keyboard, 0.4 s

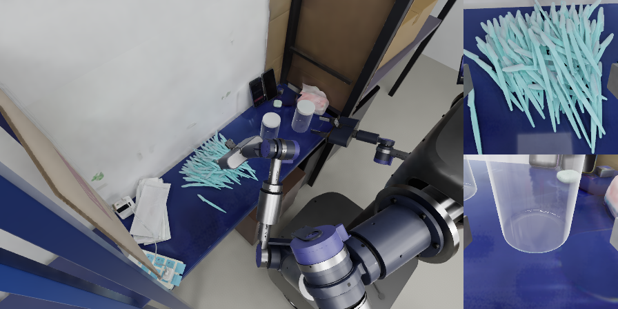R 412 1096 863, -79 30 53, 56 0 83, 90. L -21 952 601, -41 80 43, 73 1 68, 90. Camera 1160, 0 84 54, 100 0 0

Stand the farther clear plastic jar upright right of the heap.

R> a33 f9 w15 j1 x1 L> d42 f1 w39 k1 e6
